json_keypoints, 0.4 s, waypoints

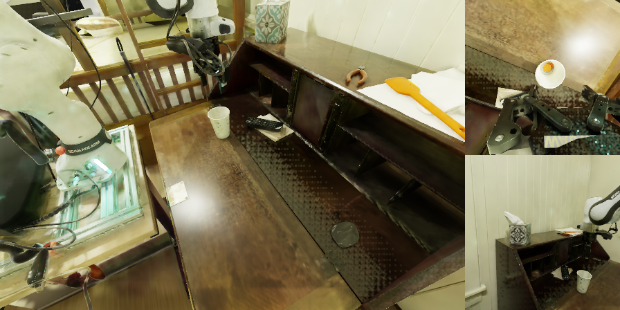R 438 -22 209, -1 1 -100, -38 93 1, 88. Camera 238 -633 526, 25 65 -72, 89 -45 -8
{"arm": {"points": [438.7, -23.2, 329.4, 458.2, -72.2, 209.0, 417.7, 27.5, 209.9]}}

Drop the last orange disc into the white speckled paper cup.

{"arm": {"points": [436.3, -24.2, 329.7, 456.1, -73.2, 209.3, 415.7, 26.4, 210.1]}}
